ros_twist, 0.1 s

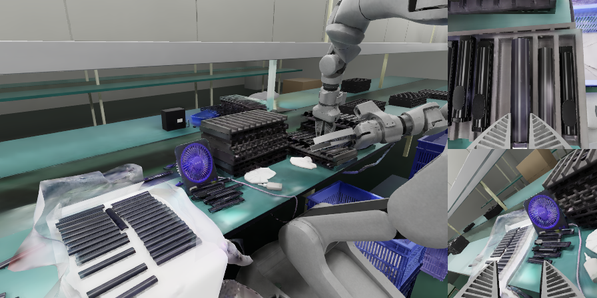R 325 54 201, 62 75 -24, 47 -60 -65, 54. L 478 -253 103, 13 -21 -97, -99 4 -14, 19. Camera -94 782 490, 71 -60 -36, -64 -77 0

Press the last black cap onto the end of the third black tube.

right_twist: {linear: {x: 0.000, y: 0.000, z: 0.000}, angular: {x: 0.00, y: 0.00, z: 0.00}}
right_gripper: {position: 0.055}
left_twist: {linear: {x: 0.009, y: 0.003, z: -0.053}, angular: {x: 0.00, y: 0.00, z: 0.00}}
left_gripper: {position: 0.013}
